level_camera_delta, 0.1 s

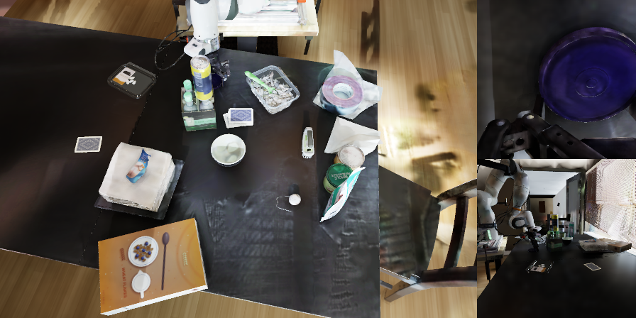R -107 946 815, 2 98 -22, 100 0 9, 84. Camera 950, 0 89 46, 100 0 0

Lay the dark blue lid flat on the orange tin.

R501489499500500500459
